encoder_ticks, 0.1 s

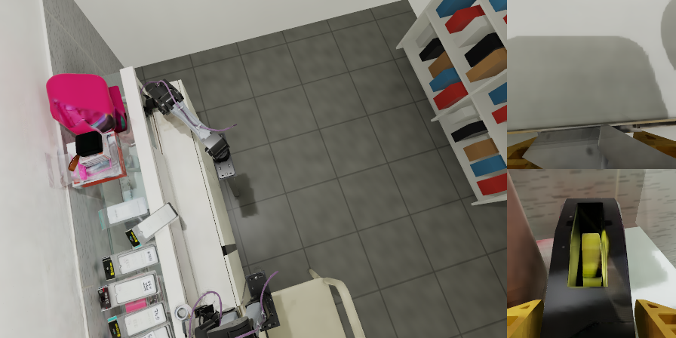R joints -61 174 97 52 -48 -18, 378 -747 41, 94 -18 -28, -19 -98 -2, 58. L joints 4 100 7 48 7 5, 278 311 158, 70 -7 -71, -7 -100 3, 44. Camera -32 80 1418, -7 -23 -97, -96 29 0
1352,4031,3155,2639,1501,1848,58,2099,3190,2126,2589,2130,2104,44

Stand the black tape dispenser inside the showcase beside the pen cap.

1359,4050,3177,2631,1545,1854,16,2092,3165,2127,2568,2098,2095,41
